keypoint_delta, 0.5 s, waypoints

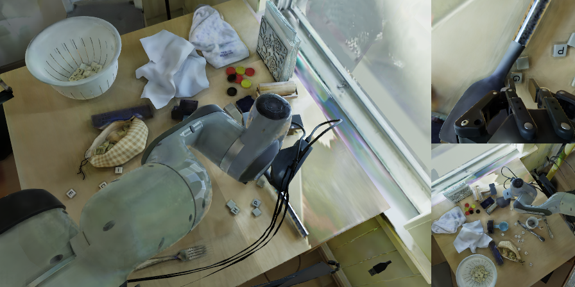R 111 875 351, -1 100 1, -58 0 -81, 29. Camera 897, 1 89 45, 100 -1 0

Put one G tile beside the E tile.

R504510507502500494506500502
